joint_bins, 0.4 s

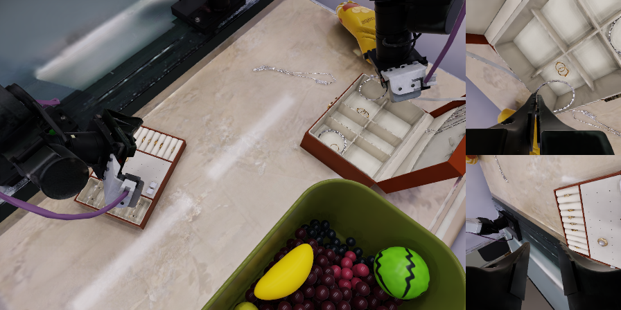R joints 5 73 40 -35 -46 23, 211 -154 125, 20 74 -64, -5 -64 -76, 39. L joints -6 123 105 -44 -2 41, 509 287 104, 46 -1 -89, -64 -69 -33, 2. Camera 543 -255 622, -30 34 -89, 75 66 0

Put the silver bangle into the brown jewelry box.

128 128 128 128 128 128 116 128 131 119 140 128 128 0
